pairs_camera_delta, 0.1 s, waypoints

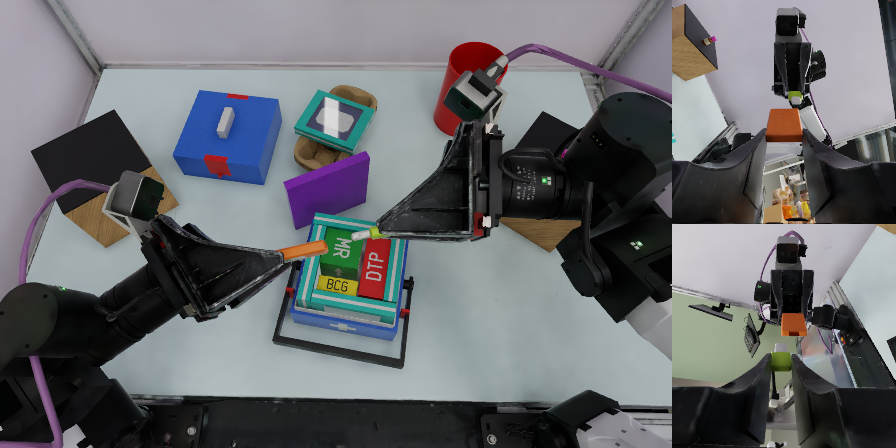R 51 -4 388, -100 -4 5, 4 13 99, 22. L -63 33 406, 82 -56 4, -6 -15 -99, 35. Camera 707, -1 -45 -89

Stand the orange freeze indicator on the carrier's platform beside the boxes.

R: position x=+3 y=-2 z=+1 rotation rx=-0.3 ry=+0.2 rz=-0.5 grip=-22 | L: position x=-3 y=-2 z=-7 rotation rx=+0.3 ry=+1.5 rz=+0.1 grip=-35
